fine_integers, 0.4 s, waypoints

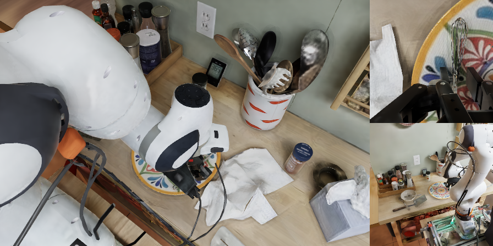R 324 -60 35, 0 0 -100, 13 99 0, 26. Camera 15 -271 821, 46 34 -82, 60 -80 1
32424,-6020,3526,-2013,-31317,21,2631

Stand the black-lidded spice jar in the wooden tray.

36132,-3487,9840,-1820,-32199,25,6879
